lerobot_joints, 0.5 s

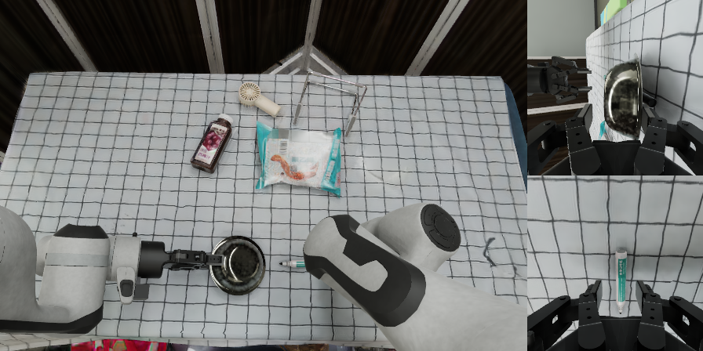R joints 5 -2 4 -162 43 156 12, 352 -180 73, 0 28 -96, -100 -4 -1, 40. L joints 9 20 -2 -153 -84 110 -142, 334 76 72, 5 -94 -33, -2 33 -94, 53. Camera 233 -30 857, 37 1 -93, 4 -100 1
{"right_j1.pos": 4.7, "right_j2.pos": -2.4, "right_j3.pos": 4.4, "right_j4.pos": -161.8, "right_j5.pos": 43.1, "right_j6.pos": 155.9, "right_j7.pos": 11.7, "right_grip.pos": 47, "left_j1.pos": 8.9, "left_j2.pos": 20.1, "left_j3.pos": -2.2, "left_j4.pos": -153.1, "left_j5.pos": -83.7, "left_j6.pos": 109.6, "left_j7.pos": -142.3, "left_grip.pos": 62}

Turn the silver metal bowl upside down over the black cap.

{"right_j1.pos": -1.1, "right_j2.pos": -13.2, "right_j3.pos": 1.4, "right_j4.pos": -162.5, "right_j5.pos": 29.6, "right_j6.pos": 145.1, "right_j7.pos": 18.1, "right_grip.pos": 47, "left_j1.pos": 4.0, "left_j2.pos": 16.2, "left_j3.pos": -4.6, "left_j4.pos": -154.9, "left_j5.pos": -88.2, "left_j6.pos": 120.9, "left_j7.pos": -145.5, "left_grip.pos": 100}
